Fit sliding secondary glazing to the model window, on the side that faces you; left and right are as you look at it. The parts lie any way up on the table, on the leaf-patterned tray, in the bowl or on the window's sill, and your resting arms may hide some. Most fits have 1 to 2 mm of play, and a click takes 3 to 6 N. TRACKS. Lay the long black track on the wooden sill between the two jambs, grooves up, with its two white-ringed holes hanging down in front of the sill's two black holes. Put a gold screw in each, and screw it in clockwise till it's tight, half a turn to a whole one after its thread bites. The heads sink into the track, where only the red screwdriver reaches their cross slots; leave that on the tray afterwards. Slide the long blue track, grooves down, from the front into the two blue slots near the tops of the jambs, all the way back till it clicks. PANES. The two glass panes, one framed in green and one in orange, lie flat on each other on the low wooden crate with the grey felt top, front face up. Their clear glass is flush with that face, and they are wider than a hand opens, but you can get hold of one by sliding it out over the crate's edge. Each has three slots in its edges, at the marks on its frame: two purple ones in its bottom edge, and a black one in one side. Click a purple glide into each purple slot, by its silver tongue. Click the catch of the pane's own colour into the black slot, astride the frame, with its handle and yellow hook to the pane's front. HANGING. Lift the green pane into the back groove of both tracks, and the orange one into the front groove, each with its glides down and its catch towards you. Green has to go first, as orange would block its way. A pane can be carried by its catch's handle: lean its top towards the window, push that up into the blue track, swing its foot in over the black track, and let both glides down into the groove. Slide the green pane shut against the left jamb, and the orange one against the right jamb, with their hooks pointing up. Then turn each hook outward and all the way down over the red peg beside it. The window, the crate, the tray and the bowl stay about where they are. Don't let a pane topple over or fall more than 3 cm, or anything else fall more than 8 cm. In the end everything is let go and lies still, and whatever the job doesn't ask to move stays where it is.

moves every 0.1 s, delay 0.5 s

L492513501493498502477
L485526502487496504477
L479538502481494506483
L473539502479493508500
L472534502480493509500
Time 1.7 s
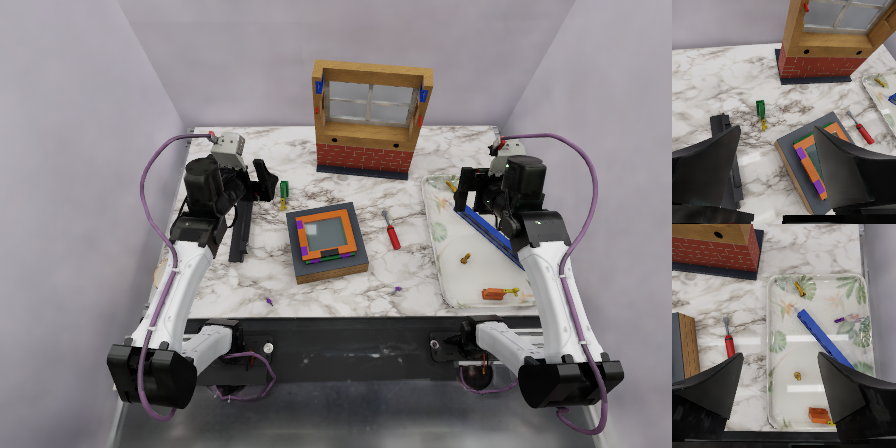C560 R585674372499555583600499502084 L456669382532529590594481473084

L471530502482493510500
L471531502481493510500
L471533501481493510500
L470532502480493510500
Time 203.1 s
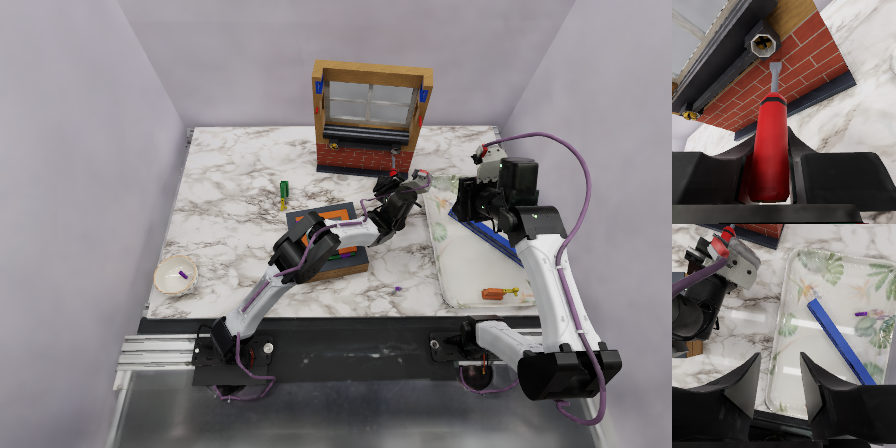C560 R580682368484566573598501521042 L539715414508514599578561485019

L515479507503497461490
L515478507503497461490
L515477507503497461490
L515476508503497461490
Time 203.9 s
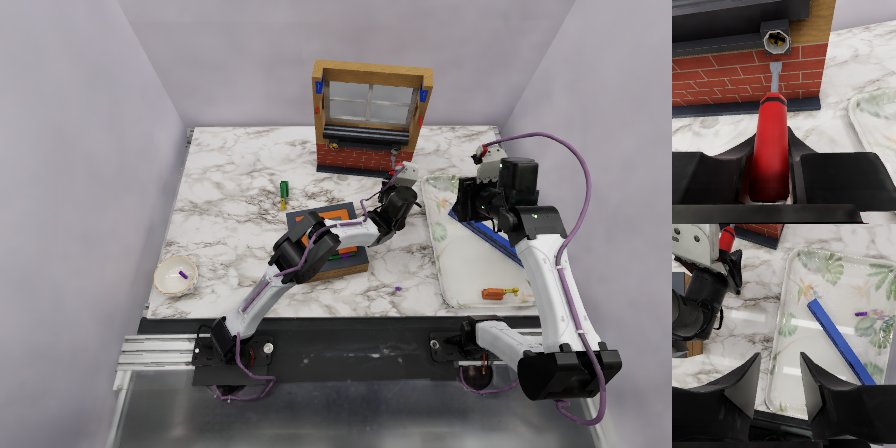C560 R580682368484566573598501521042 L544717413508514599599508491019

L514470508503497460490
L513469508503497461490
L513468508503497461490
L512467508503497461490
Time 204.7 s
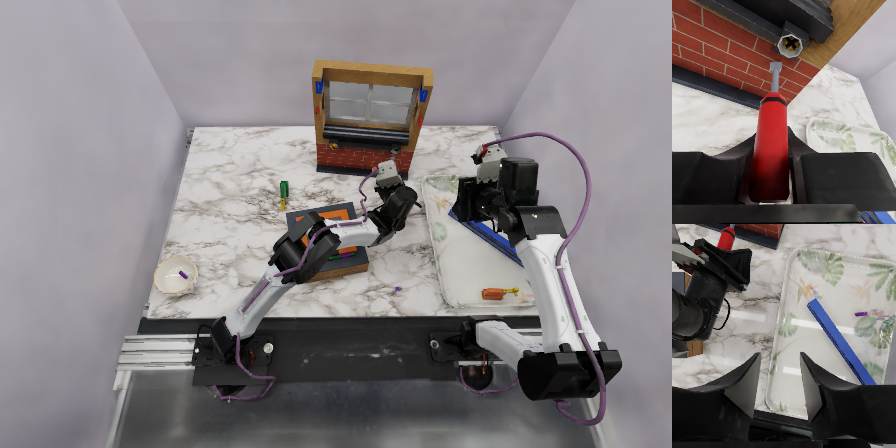C560 R580682368484566573598501521042 L549716413508515599588452500019

L509462508504497461490
L508461508504497460490
L508461508504497460490
L507461508504497460490
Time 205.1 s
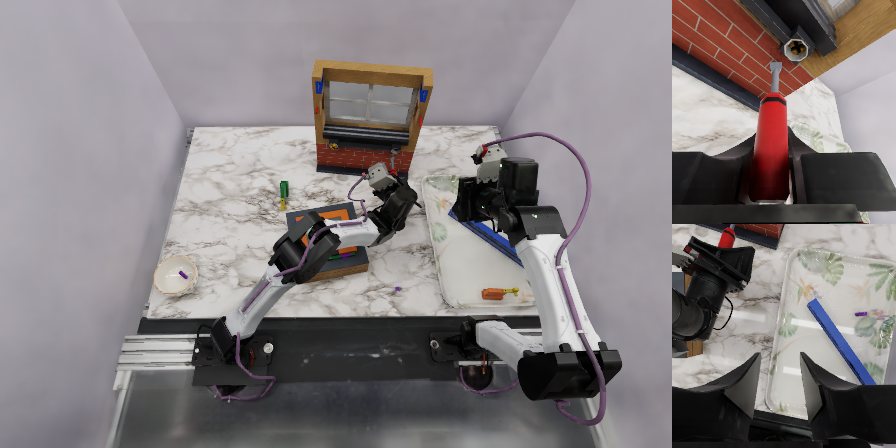C560 R580682368484566573598501521042 L551715413508515599571430505019

L506460508504497461490
L505463508505498469490
L504465508505499477490
L503467507506499484490
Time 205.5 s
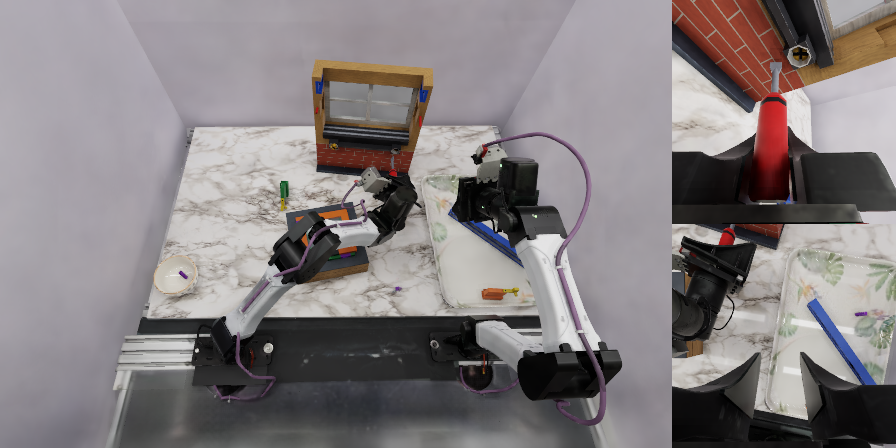C560 R580682368484566573598501521042 L552713413508515599548413509019

L503468507506500488490
L503469507506500490490
L503469507507500491490
L502470507507500492490
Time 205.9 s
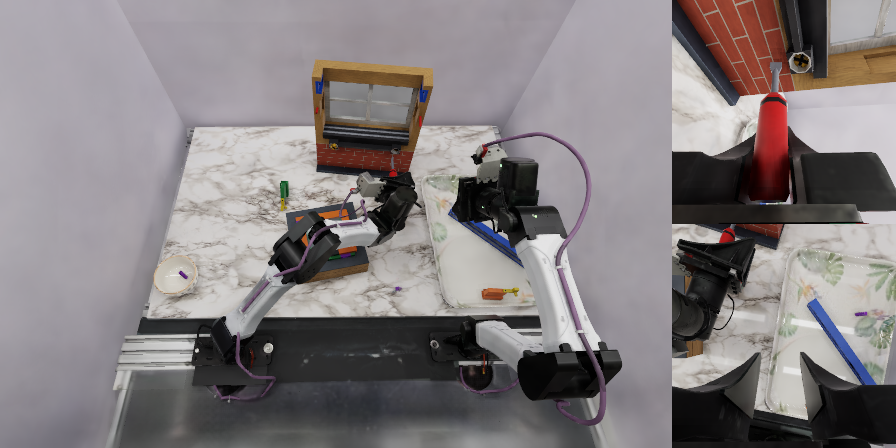C560 R580682368484566573598501521042 L553711414508515598524404513019

L502472507506500493490
L500480505504500495490
L498488504502499498490
L498490503502499498490
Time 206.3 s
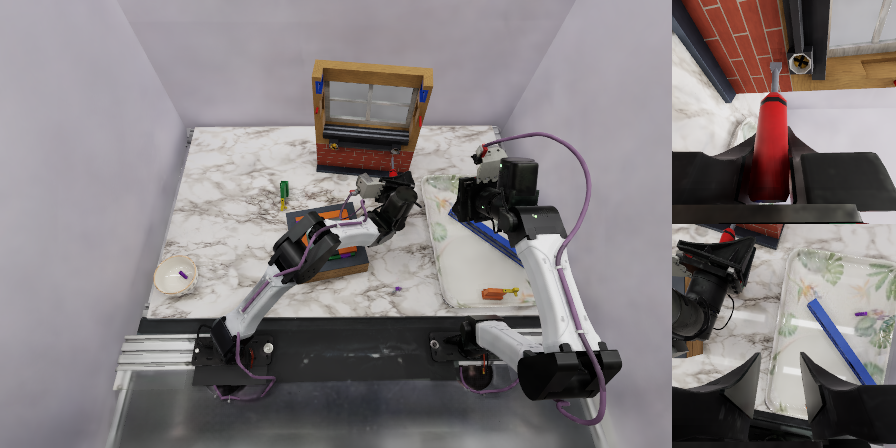C560 R580682368484566573598501521042 L553710414509515598518403513019

L498490504
L500491501
L502491499
L502492497
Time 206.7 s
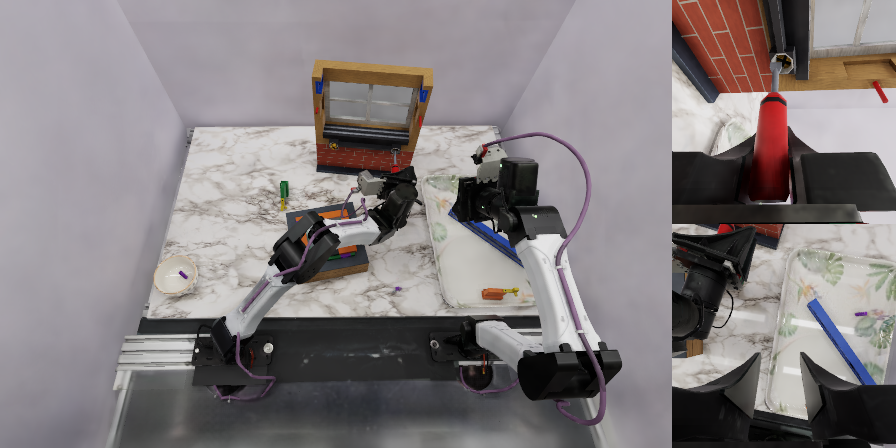C560 R580682368484566573598501521042 L554706414509511599514401510019

L502493496
L502494495
L502496494
L501500493
L501502493
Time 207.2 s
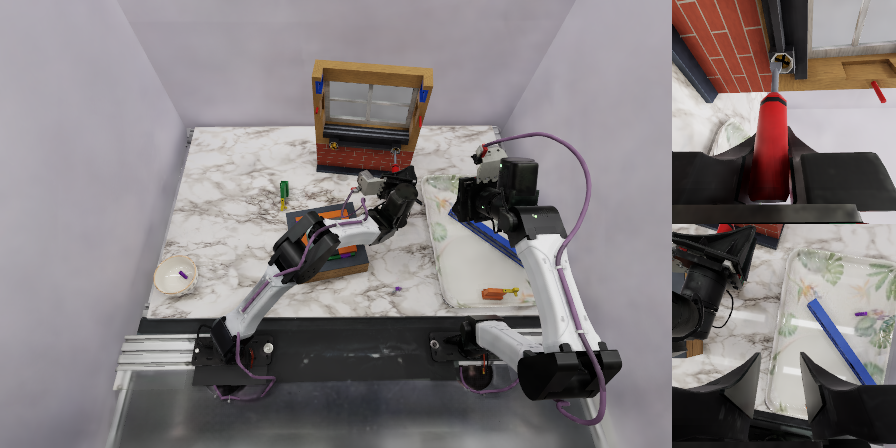C560 R580682368484566573598501521042 L554705414509511599513401509019

L501504493
L501504493
L501504493
L501504493
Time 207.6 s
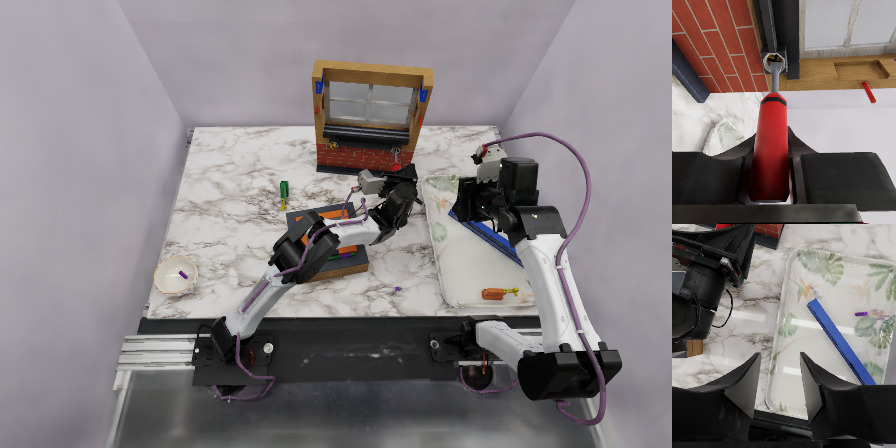C560 R580682368484566573598501521042 L555703415510508599510401507019

L500504494
L498504496
L499504496
L499505497
L499506498
L500509499
L501511499498502503490
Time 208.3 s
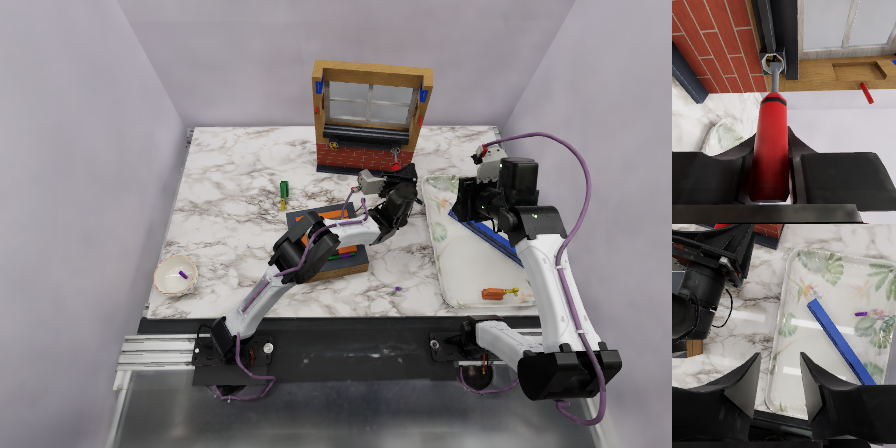C560 R580682368484566573598501521042 L555702415509508599510401507019

L501510499499502502490
L502509499
L502506500
L503503500
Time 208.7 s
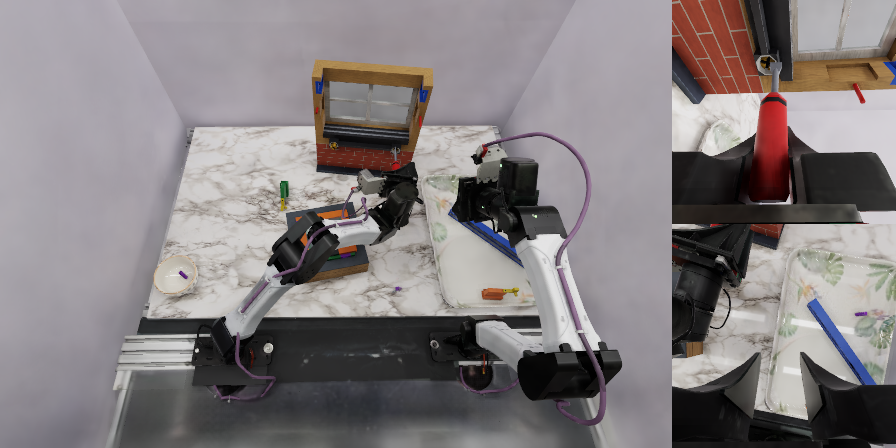C560 R580682368484566573598501521042 L554701414508507599509401507019

L502502500
L502502501
L501502501
hold
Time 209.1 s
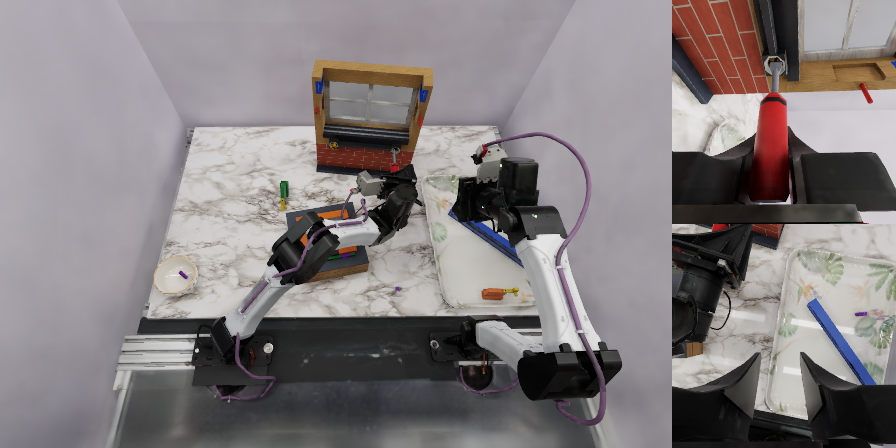C560 R580682368484566573598501521042 L553703414507509599511401508019

hold
hold
L500502501
L500503500
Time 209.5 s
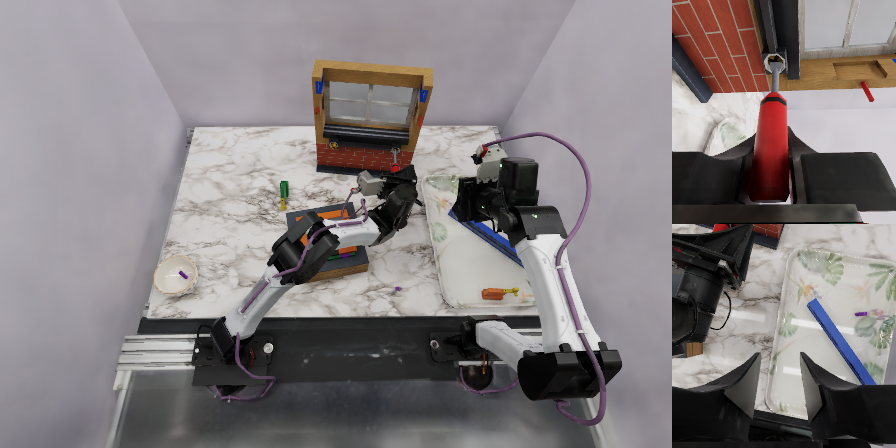C560 R580682368484566573598501521042 L554703413509509599511401508019

L500503500
L500503500
L500504501
L500503500
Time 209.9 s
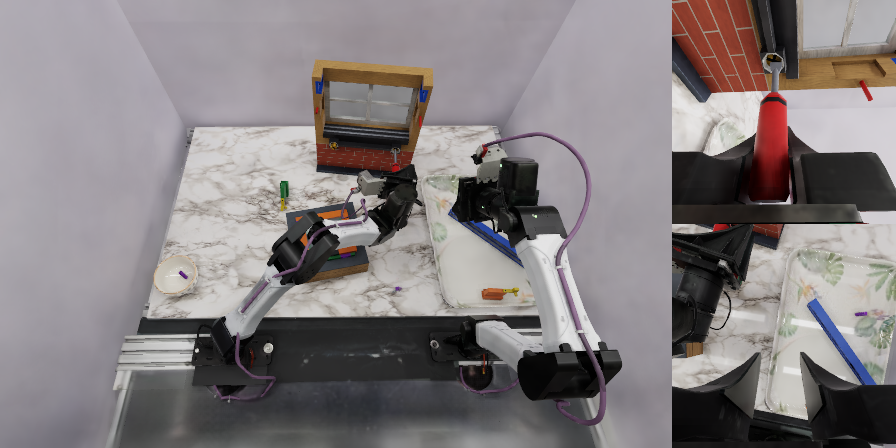C560 R580682368484566573598501521042 L554702413509508599511401507019

L501504501
L501504502
L501504502
L501504501
L502503501
L501502501
L501502501
L501501501
hold
